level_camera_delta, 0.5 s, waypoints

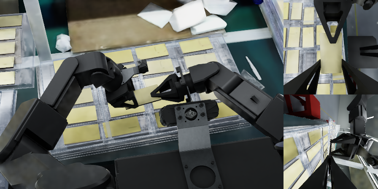R 36 1057 843, -95 25 -19, -24 -97 -8, 5. L -27 1060 836, 53 84 9, 18 0 -98, 53. Camera 1170, 0 78 62, 100 0 0

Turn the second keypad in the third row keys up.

R499495502500500500495 L500500500500500500544
